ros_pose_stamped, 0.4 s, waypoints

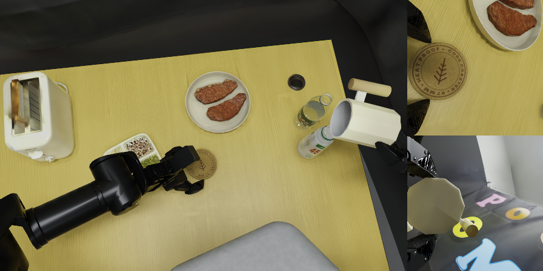R 328 -339 378, 44 78 44, 87 -24 -43, 80. L 360 27 -2, 20 -54 -82, -93 -35 0, 90. Camera 183 29 1017, 26 -4 -96, -13 -99 0
right_pose: {position: {x: 0.3283, y: -0.3388, z: 0.3778}, orientation: {x: -0.509, y: -0.145, z: -0.602, w: 0.598}}
right_gripper: {position: 0.0802}
left_pose: {position: {x: 0.3601, y: 0.0272, z: -0.0023}, orientation: {x: 0.785, y: -0.541, z: 0.248, w: 0.172}}
left_gripper: {position: 0.0899}

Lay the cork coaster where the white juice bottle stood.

right_pose: {position: {x: 0.3284, y: -0.3387, z: 0.3776}, orientation: {x: -0.508, y: -0.145, z: -0.602, w: 0.598}}
right_gripper: {position: 0.0388}
left_pose: {position: {x: 0.3591, y: 0.0285, z: 0.0008}, orientation: {x: 0.785, y: -0.543, z: 0.247, w: 0.169}}
left_gripper: {position: 0.0837}
